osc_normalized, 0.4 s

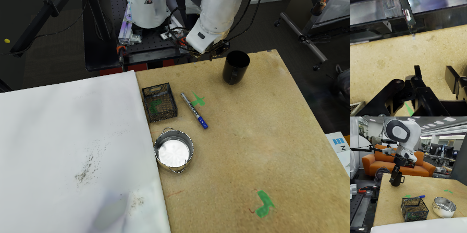R 293 153 96, -26 5 -97, 18 98 0, 40. Camera 820 -67 701, -46 10 -88, 21 98 0

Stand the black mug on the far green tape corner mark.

[0.047, 0.087, 0.238, -0.024, -0.100, 0.002, 0.11]
